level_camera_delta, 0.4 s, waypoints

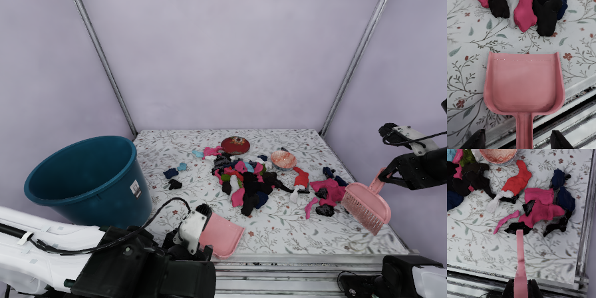R 389 308 258, -10 88 47, 98 1 19, 8. L -66 455 165, 30 75 59, 88 2 -48, 54. Camera 579, -1 64 77, 100 1 0

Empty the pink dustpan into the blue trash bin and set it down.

R500500500500500500492 L499564500500500500501
